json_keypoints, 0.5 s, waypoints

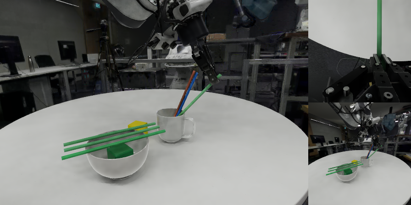R 593 -376 212, 1 -45 -90, 100 0 1, 8. Camera 57 -455 300, 86 43 -28, 44 -90 -4
{"arm": {"points": [591.9, -322.0, 319.4, 578.5, -375.5, 211.9, 606.6, -375.6, 212.1]}}

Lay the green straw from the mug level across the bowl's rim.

{"arm": {"points": [591.0, -382.3, 402.2, 576.9, -434.2, 293.9, 605.5, -433.9, 293.9]}}
